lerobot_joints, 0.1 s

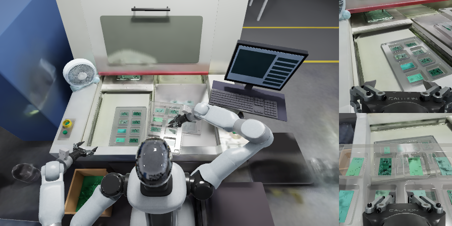R joints -96 -46 57 109 89 -8 -39, 432 -56 164, 10 67 -74, 99 -15 0, 21. L joints 138 -50 -112 -122 -58 29 44, 297 457 148, 76 -28 -59, -36 -93 -3, 101. Camera -192 -49 1239, 56 -1 -83, 0 -100 1
{"right_j1.pos": -95.6, "right_j2.pos": -46.4, "right_j3.pos": 56.6, "right_j4.pos": 109.4, "right_j5.pos": 89.2, "right_j6.pos": -7.9, "right_j7.pos": -38.6, "right_grip.pos": 21, "left_j1.pos": 137.9, "left_j2.pos": -49.9, "left_j3.pos": -111.9, "left_j4.pos": -122.3, "left_j5.pos": -57.6, "left_j6.pos": 28.7, "left_j7.pos": 44.4, "left_grip.pos": 100}

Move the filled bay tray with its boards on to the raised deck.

{"right_j1.pos": -99.2, "right_j2.pos": -50.4, "right_j3.pos": 59.3, "right_j4.pos": 106.6, "right_j5.pos": 91.0, "right_j6.pos": -6.8, "right_j7.pos": -38.1, "right_grip.pos": 0, "left_j1.pos": 137.9, "left_j2.pos": -49.9, "left_j3.pos": -111.9, "left_j4.pos": -122.3, "left_j5.pos": -57.6, "left_j6.pos": 28.7, "left_j7.pos": 44.4, "left_grip.pos": 100}
